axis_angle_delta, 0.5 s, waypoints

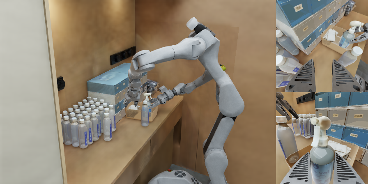R 336 -330 97, 83 44 -34, 47 -88 0, 76. L 434 -87 196, 19 -58 -79, -95 -31 0, 61. Camera 124 1776 991, 13 -93 -34, -99 -14 0

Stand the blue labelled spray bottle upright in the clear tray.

right position: -0.1 0.6 -0.1; rotation: -0.18 0.89 0.41 0.4; gripper: 10.6
left position: 0.0 0.0 0.0; gripper: 6.0
